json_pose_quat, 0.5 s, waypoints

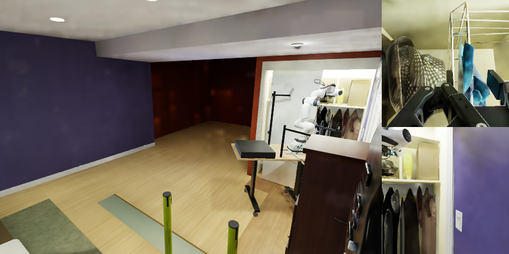R 467 -481 822, 100 -1 0, 0 0 100, 49. Camera -2634 1396 1067, 96 5 -26, 5 -100 0
{"arm": {"position": [0.467, -0.481, 0.822], "rotation": [0.503, 0.502, 0.497, 0.498], "gripper": 0.049}}

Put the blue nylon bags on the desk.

{"arm": {"position": [0.465, -0.479, 0.821], "rotation": [0.502, 0.503, 0.497, 0.498], "gripper": 0.005}}
